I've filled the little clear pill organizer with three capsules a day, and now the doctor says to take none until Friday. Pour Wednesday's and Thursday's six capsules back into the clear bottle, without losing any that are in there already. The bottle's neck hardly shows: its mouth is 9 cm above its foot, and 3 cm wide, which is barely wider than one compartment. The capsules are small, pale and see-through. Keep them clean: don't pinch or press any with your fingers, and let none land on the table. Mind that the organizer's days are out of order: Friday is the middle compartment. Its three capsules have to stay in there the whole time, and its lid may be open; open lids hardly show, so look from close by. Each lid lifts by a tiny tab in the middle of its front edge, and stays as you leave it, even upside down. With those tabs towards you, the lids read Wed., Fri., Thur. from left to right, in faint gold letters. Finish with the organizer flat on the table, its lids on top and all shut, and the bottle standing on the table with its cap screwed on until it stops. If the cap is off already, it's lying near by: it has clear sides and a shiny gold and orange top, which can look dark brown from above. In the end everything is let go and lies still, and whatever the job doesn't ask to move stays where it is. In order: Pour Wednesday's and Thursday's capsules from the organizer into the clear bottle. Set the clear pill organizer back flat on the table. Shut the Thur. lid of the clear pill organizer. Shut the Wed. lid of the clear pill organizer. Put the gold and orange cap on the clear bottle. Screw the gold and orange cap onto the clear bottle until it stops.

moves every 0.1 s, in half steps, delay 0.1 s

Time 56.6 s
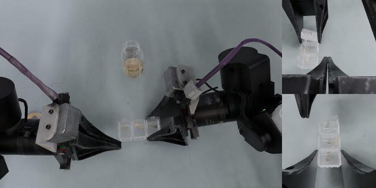C560 R505610292404525491492505600038 L493601281598520505505500400000

R495506512508504497490
R495506510506504497490
R497504508
R497502508 L498504496
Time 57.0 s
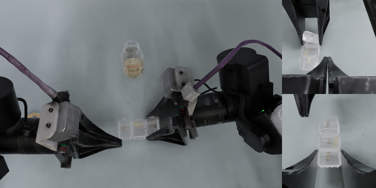C560 R505610293404527493493503600038 L493600282598519506506501400000

R498500506 L497506494
R498498504 L497506494
L498506494
L498502496
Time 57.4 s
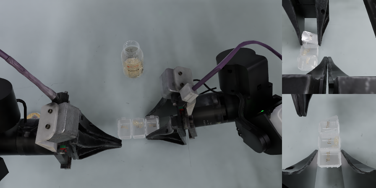C560 R505611293404527494494502600038 L493601282598519507507500400000

hold
hold
hold
hold
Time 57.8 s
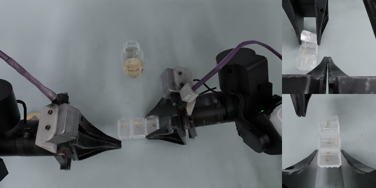C560 R505611294404527494494502600038 L493601282598519507507500400000

hold
hold
hold
hold
hold
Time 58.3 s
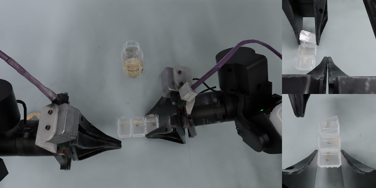C560 R504610294404528494495502600038 L493601282598519507507500400000

L503500518
L505498539500500498500
L508500555
L510498569502500494500
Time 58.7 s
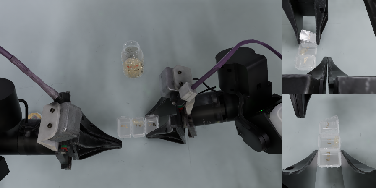C560 R504610294404528494495502600038 L494602283598520507507499400000

L505504563
L501508556504502496500
L501510540504504496500
L502508530506504498500
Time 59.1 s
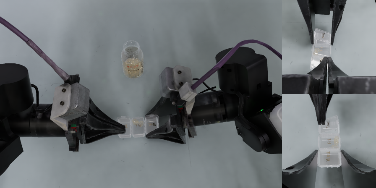C560 R504610294404528494495502600038 L494605291598520508508497400000

L500512520506504498500
L501514516506504500500
R500500498500498502525 L501508516506504498500
R500500498500498502525 L499506516506502500500
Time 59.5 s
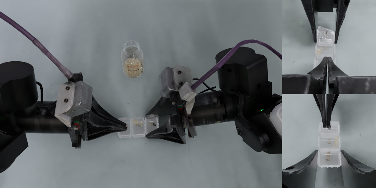C560 R504611294404528494495502600038 L495606292598520506507498400000

R500500498500498502524 L499504514
L497504514
L497504514
L497504514
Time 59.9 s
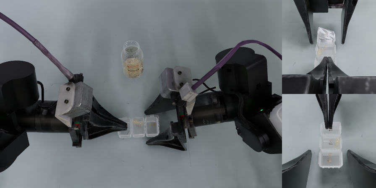C560 R504611293404527493493503600061 L495607293598520506506499400000

L497504512
R504484504502502504500 L497504508
R506470502501502510500 L498504502
R508458501501502512500 L498504500
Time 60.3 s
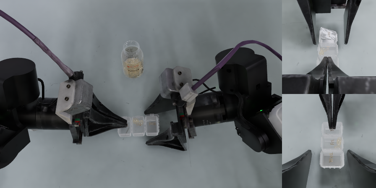C560 R504610293404527493493502600061 L495607294598520506506501400000

R510448497503502516500 L498504500
R514444495503502516500 L498504500
R517442493503502518500 L500504500
R513458511501502514492
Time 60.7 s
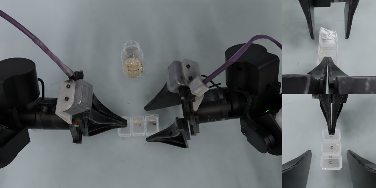C560 R505605294402520493493501600061 L495607294598520506506501400000

R512472529499502510492
R508486545499502508485
R504492554500502506491
R503498540498502504494
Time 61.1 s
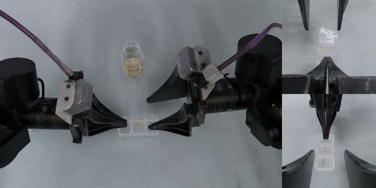C560 R506600298401514494493499600049 L495607294598520506506501400000

R504510520
R503516508498500498500
R503524506
R503524508
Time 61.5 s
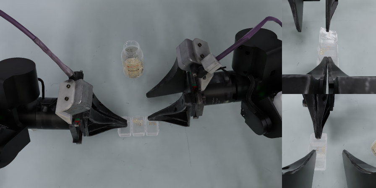C560 R505602301401513493493500600046 L495607294598520506506501400000

R505524508
R505522508502502496500
R503518510504502496500
R503516512506504497500
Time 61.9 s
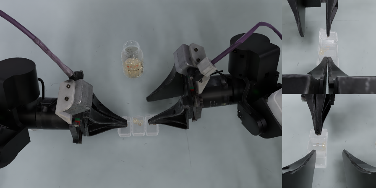C560 R505605301401514492492502600046 L495607294598520506505501400000

R503518510
R505516506
R505510508
R505506508
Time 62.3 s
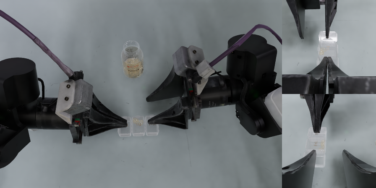C560 R505607302401514492492502600046 L495607294598520506505501400000

R505506508
R505506508
R503506508
R503506506
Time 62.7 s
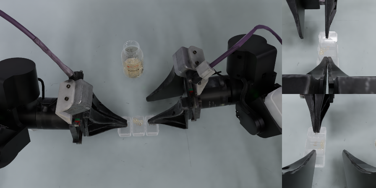C560 R505607302401515492492500600046 L495607294598520506505501400000

R504504504
R504504502
R502504500
R502504500
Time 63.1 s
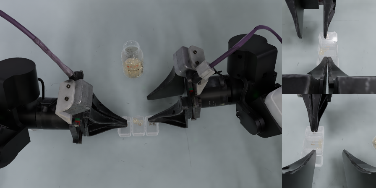C560 R506607303401515494494499600046 L495607294598519506505501400000

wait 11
R500484498 L498484500
R500466498 L498466500
R500448498 L498448500
R498432500 L500432500
R500434528508508505513 L472436502506494495514
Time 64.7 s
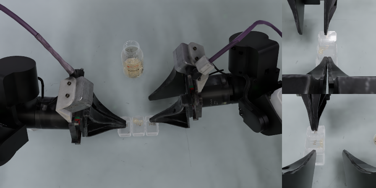C560 R506605302402518495495504600046 L494606294597522506507496400000

R504448554507520507513 L446444504511488493513
R504464571507524509510 L432460502513486491512
R503466583507530509514 L423472490511486491513
R501462590511532511514 L425472484513490491513
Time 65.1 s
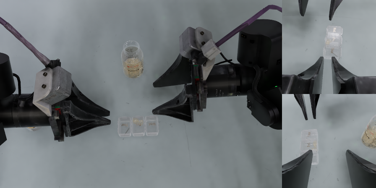C560 R509601307402518504504504600060 L485603296596523516518495402014

R499462584511532511510 L433466485517492489510
R501458588513534513515 L431460488521494490514
R502456593513534513514 L429462486521494490513
R501454590513532513510 L435464483521496490510
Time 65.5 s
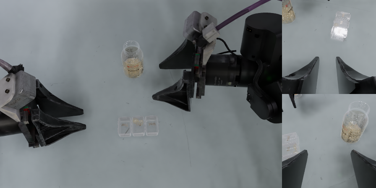C560 R510601318404519519521504598080 L472604296593522528530493405033

R496456568513522511500 L433468481519496490514
R492458544513512511500 L434470477519496491514
R490462525513504511500 L440470477519498491510
R488464519513502511500 L436472477517496491514
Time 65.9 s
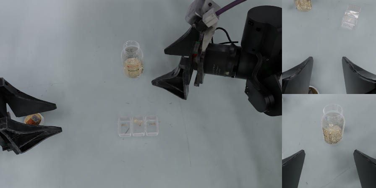C560 R512600325407518531532504595085 L458603296590520539541495409051

R489464517513500509500 L440474475517498491513
R489464515513500509500 L444476475515498491509
R489464513513498509500 L465470483517504493500
R489472509511498507500 L477464490521506494514
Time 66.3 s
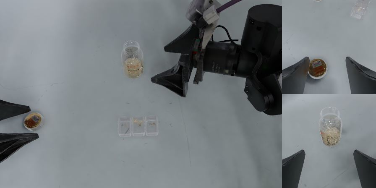C560 R512598327407516532533504594085 L446605294586519548550494413063

R492480505510498505500 L483462491521506494514
R494490500506498502500 L479464490519502491510
R498496498 L478464494519502491500
L486464495517504491500
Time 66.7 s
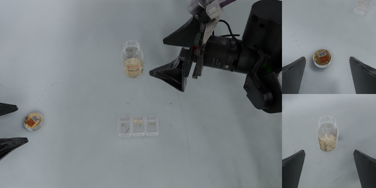C560 R511595328406512533533500594085 L441604294584519550552496415077

R500504496 L492466495517504491500
R498504496 L495468494515502489500
R500504496 L494468496515502489500
R500504496 L492468501515500489500
